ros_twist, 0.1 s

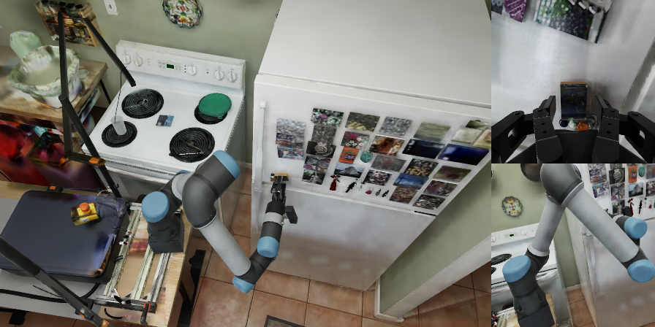R 521 26 295, 29 96 0, 31 -9 -95, 48. Camera 326 -713 1481, 4 58 -81, 100 -6 0

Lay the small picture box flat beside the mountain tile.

twist: {linear: {x: 0.008, y: 0.028, z: -0.001}, angular: {x: 0.00, y: 0.00, z: 0.00}}
gripper: {position: 0.048}
